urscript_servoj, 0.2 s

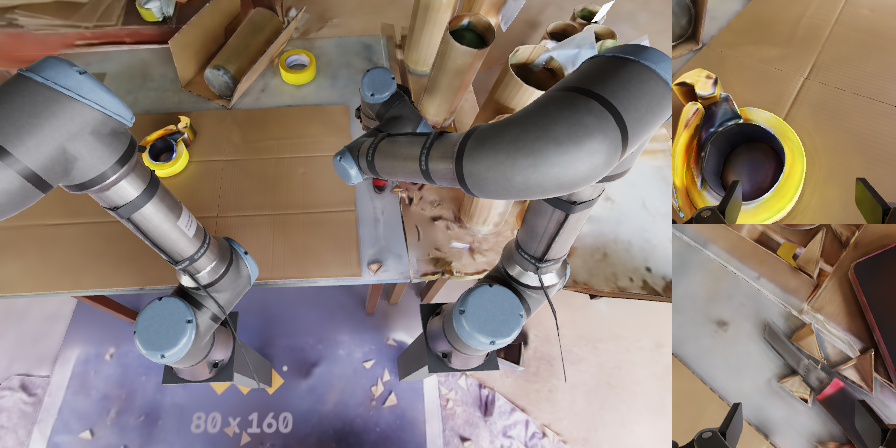R joints -53 -104 -121 -34 75 89, 546 -151 72, 31 -9 -95, -78 -60 -20, 87. L joints -37 -107 -113 -71 55 125, 490 484 82, 27 -58 -77, -91 -42 0, 88. Camera -159 -20 928, 45 -1 -89, -4 -100 -1
servoj([-0.9311, -1.8136, -2.1087, -0.5896, 1.3109, 1.5505]) # right
rq_move(1) # right
servoj([-0.6419, -1.8686, -1.9719, -1.2477, 0.9684, 2.1760]) # left
rq_move(0) # left

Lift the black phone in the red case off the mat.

servoj([-0.9316, -1.7674, -2.3282, -0.4111, 1.0824, 1.3017]) # right
